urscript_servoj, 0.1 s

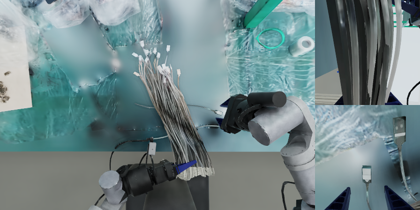R joints -15 -36 18 -108 -45 88 50, 308 -197 33, 6 17 -98, -94 34 0, 44. L joints 14 12 -34 -77 118 45 138, 141 -100 24, 35 -92 -16, 6 -15 99, 27. Camera 299 2 851, 4 2 -100, -1 -100 -2
servoj([-0.2701, -0.6346, 0.3134, -1.8868, -0.7850, 1.5312, 0.8677]) # right
rq_move(147) # right
servoj([0.2503, 0.2140, -0.5994, -1.3396, 2.0681, 0.7850, 2.4129]) # left
rq_move(187) # left

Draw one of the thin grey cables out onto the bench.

servoj([0.2579, 0.2328, -0.6091, -1.3838, 2.0678, 0.7783, 2.3676]) # left
rq_move(255) # left
